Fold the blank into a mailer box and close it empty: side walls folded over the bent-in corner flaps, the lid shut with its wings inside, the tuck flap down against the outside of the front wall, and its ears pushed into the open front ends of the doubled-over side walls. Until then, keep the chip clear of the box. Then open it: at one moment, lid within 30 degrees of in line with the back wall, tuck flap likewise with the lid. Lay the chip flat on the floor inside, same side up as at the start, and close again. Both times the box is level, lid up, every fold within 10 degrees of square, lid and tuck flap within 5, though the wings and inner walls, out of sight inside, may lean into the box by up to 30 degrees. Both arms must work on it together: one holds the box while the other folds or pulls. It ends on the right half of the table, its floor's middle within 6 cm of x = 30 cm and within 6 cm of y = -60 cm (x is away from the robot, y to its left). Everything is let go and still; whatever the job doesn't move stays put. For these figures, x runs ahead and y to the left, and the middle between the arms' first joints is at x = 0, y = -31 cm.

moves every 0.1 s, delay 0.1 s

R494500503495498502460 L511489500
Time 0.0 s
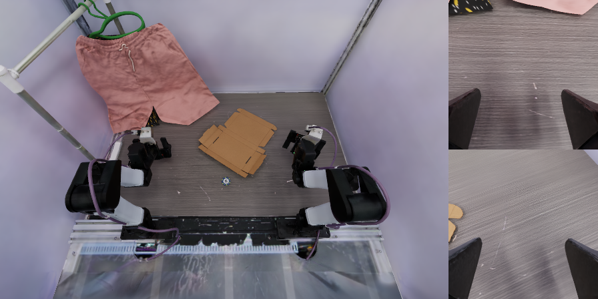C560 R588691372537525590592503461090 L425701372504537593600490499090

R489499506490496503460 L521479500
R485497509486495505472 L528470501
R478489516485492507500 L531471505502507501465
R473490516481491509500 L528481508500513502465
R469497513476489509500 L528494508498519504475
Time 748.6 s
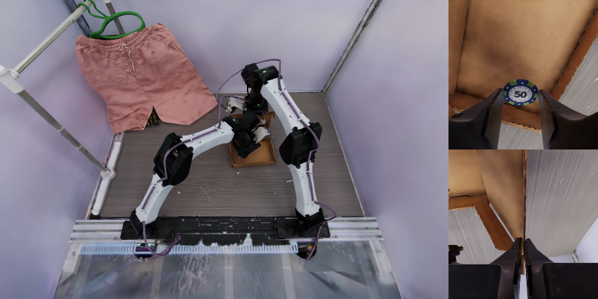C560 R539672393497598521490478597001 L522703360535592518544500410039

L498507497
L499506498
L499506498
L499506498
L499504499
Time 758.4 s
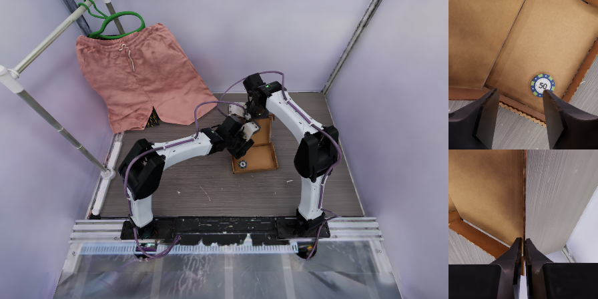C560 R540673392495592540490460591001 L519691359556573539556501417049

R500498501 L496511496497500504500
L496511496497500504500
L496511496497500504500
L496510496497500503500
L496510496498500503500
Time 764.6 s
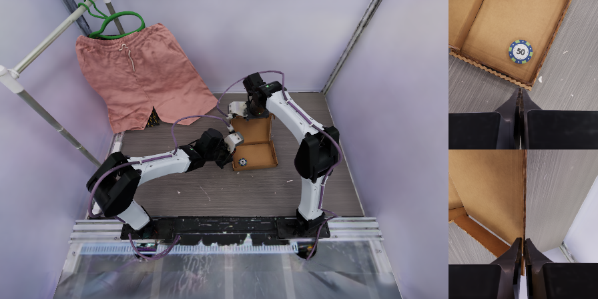C560 R540672393496591541490459591001 L508692347568563537554491417000

R500500500501501501500 L499497509492480486500
R500501500 L499496509493481486500
R500501499 L498496509493480486500
R500503497500502500500 L498494510493480486500
R501505496 L499493510493480486500
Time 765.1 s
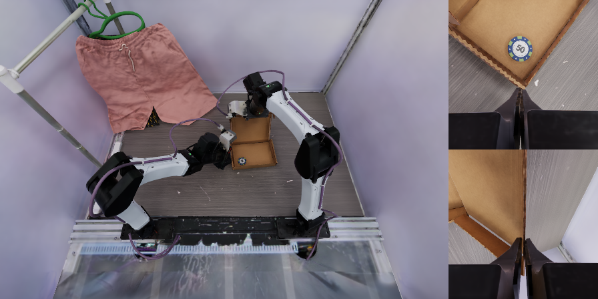C560 R539671393495590543491457590001 L508695347566560544569474433000

R502507495 L499493511493480486500
R501507495 L498493510493480486500
R501507495 L499495511493480487500
R501505495 L500496511493480487500
R501505495 L502496512493480487500
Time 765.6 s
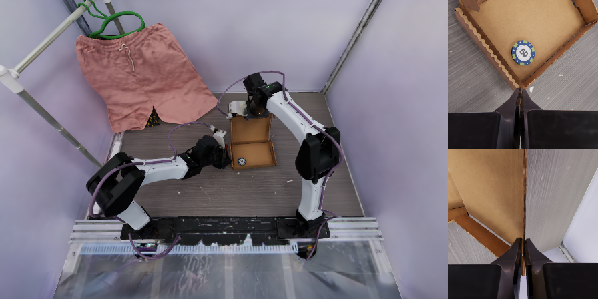C560 R539672393495590543491457590001 L507695348563558552578458454000

R501505496 L502499511493481487500
R501505496 L502502509492481488500
R501505496 L502503508492481488500
R500504497 L502502508492480488500
R500502498 L503501508492481488500
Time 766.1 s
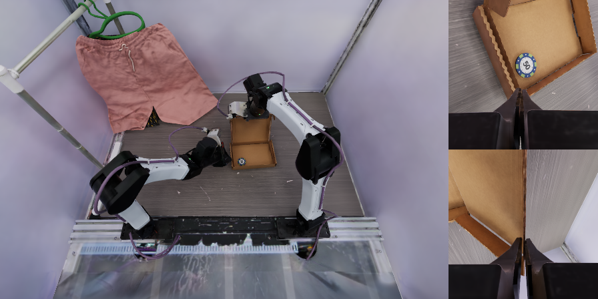C560 R540673392495591542492458590001 L507697352556557560580444478000

L504501506492481488500
L505502505492481488500
L505502504493482488500
L505502504493483489500
L504501503496489493500
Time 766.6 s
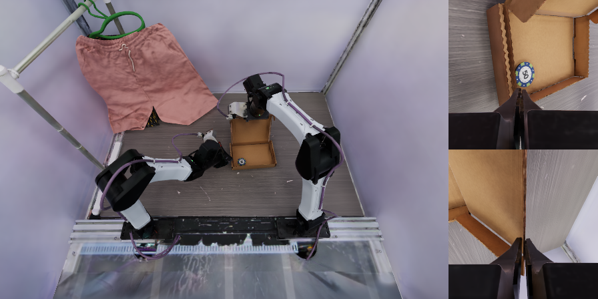C560 R540673392496591542492458590001 L509699353550558564575434502000

L503499501499494496500
L503497501502498498500
L503496500
L503496500
L503497500
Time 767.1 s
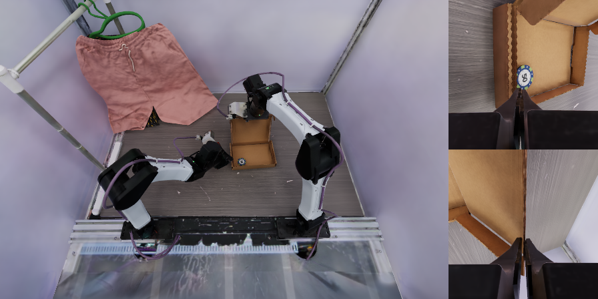C560 R540673392496591542492458590001 L509699354548559565573432508000

L503497500
L502497500
hold
hold
hold
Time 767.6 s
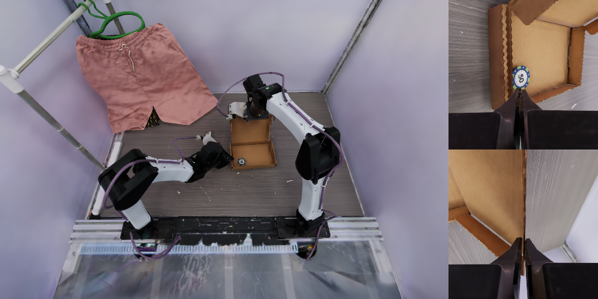C560 R540673392496591542492458590001 L509699354548557566572431506000

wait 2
L500504500
L501508500501501499500
L500510500
L500511500500500500500
L500508500
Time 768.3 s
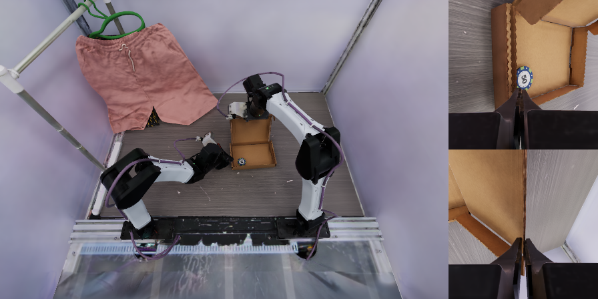C560 R540673392496591542492458590001 L509702353548557567572431506000

L502504501
L501505501
L500507500
L499507500
R500500501501500500500 L499507499499501501500
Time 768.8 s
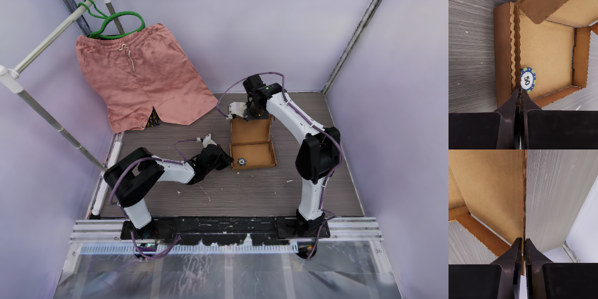C560 R540673392496591542492458590001 L510702354549555567571430505000

R500497498503501500500 L498507499
R500494496504502501500 L498507498498501502500
R500493492507502501500 L498507498498501502500
R500492490509502501500 L498507498498501502500
R500492488510502501500 L498506498
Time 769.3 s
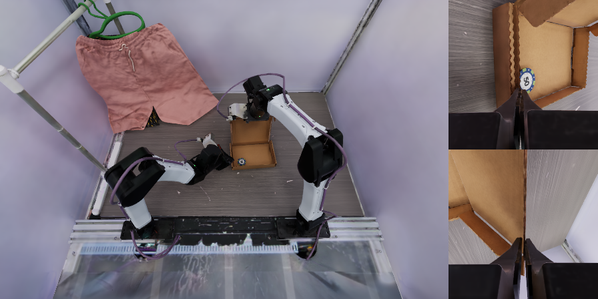C560 R540672388496590544492456589001 L510702354549555568571430505000

R500492487511502501500 L498506498498500502500
R501494488512502502500 L498506498498501502500
R501495488512502502500 L498506498498500502500
R501496488512503502500 L498506498
R501497490512503501500 L498506498498500502500
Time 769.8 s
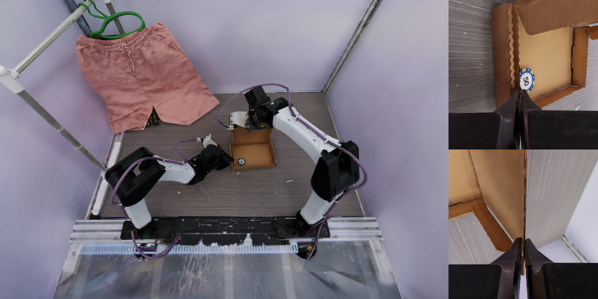C560 R540670379495586551492449585001 L510702354549555568571430505000

R501497497511503501500 L498505498
R501498499510503502500 L498505499
R501498500510503502500 L498505499
R501498499509503502500 L497505499
R501498501508503501500 L498505498
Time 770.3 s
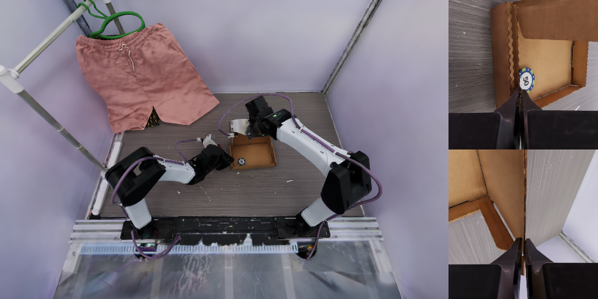C560 R541670374494582557492443582001 L510702354550555567571430505000

R501498503507503501500 L498504498
R501499504507503501500 L498503498
R501499501507503501500 L498503499
R501500500507503501500 L498503499
R501500501506503501500 L498503499
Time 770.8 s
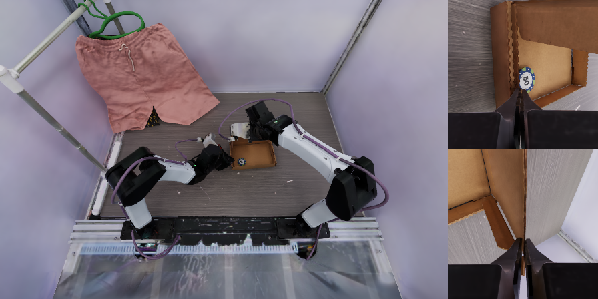C560 R541671371494580559492441580001 L510702354550555567571430505000

R502500504505502501500 L498503499
R501499506504502501500 L498502498
R501499507504502501500 L499502498
R501499507504502501500 L498502498
R501499507504502501500 L498502499
R501499507504502501500 L498502499
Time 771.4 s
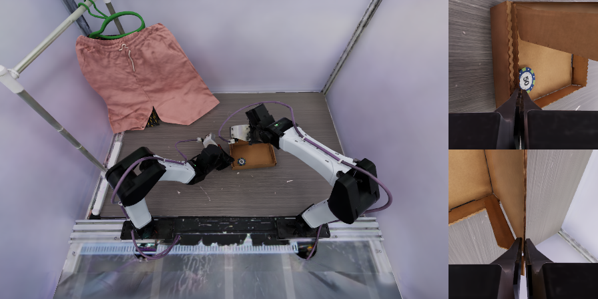C560 R541671370494580560492440579001 L510703354550555567571430505000

R501499506503502501500 L498502499
R501499506503502501500 L498502499
R501499504 L498502499
R500500503 L499502498
L499502498
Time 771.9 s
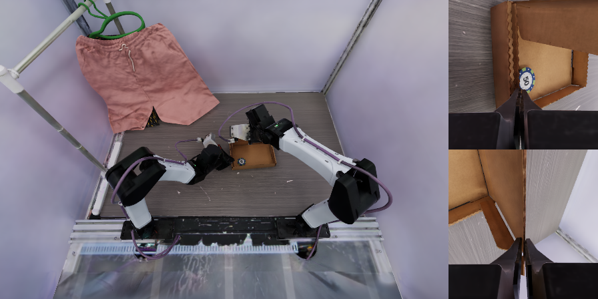C560 R541671372494578562492437578001 L510703354550555567571430505000

L499502499
L498502499
L498502499
R500501496504502501500 L499502499
R500501492507502502500 L500501499
R502503484509503502500
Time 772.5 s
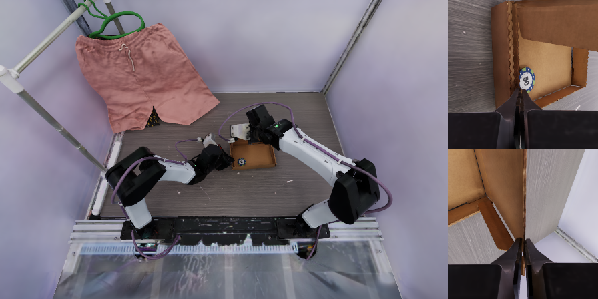C560 R541671372494576565494435575001 L510703354550555567571430505000

R501504479510502501500
R501507477510502501500
R501508479510501501500
R501509481509501501500
R500510482508501501500
